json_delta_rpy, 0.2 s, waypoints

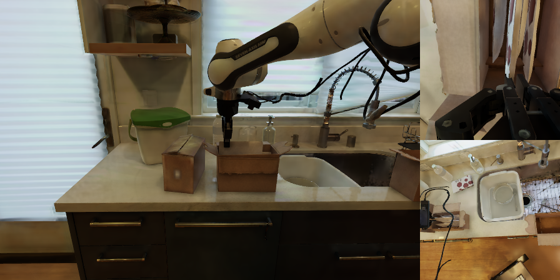R 676 -26 169, 8 -7 -99, -83 54 -11, 11. Camera 53 462 434, 79 -53 -30, -55 -83 0

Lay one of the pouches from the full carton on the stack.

{"arm": {"position": {"x": -12.2, "y": -2.5, "z": 75.2}, "rotation": {"roll": 0.7, "pitch": -0.2, "yaw": -0.1}, "grip": 0.00}}
